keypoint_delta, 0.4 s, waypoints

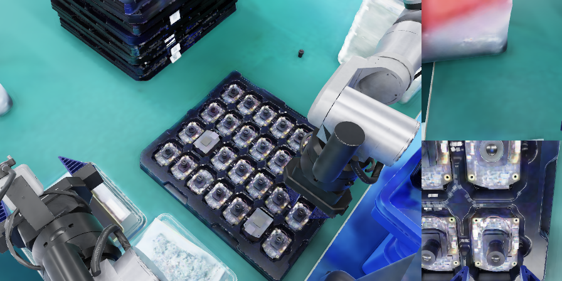R 183 649 232, 1 100 0, 75 -1 -66, 38. L -288 508 230, -64 28 72, 75 1 67, 103. Camera 701, 0 86 51, 100 0 0

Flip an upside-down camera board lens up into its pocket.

R445469486485500511509501489
